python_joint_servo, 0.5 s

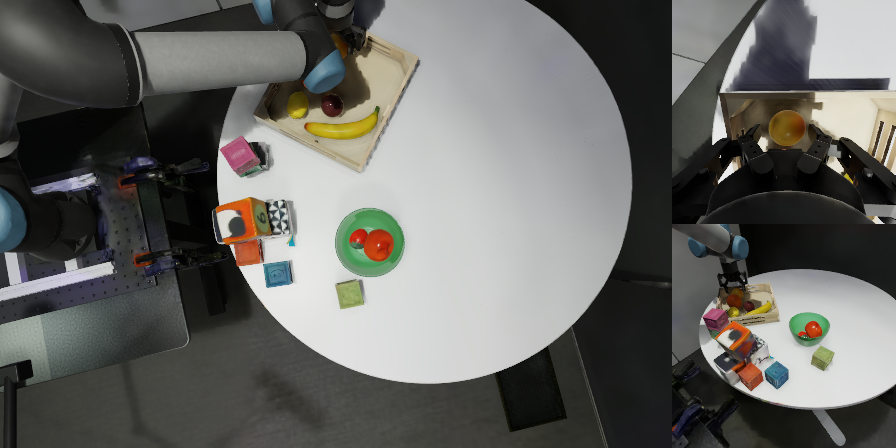R joints -167 -43 80 -126 -90 -37, 676 290 55, -1 0 -100, 76 -65 0, 74. Camera 562 -201 990, 2 8 -100, 97 -22 0
arm.servo_j([-2.919, -0.752, 1.393, -2.204, -1.572, -0.637])
arm.gripper.move(0.074)

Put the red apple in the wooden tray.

arm.servo_j([-2.921, -0.808, 1.378, -2.139, -1.567, -0.639])
arm.gripper.move(0.085)
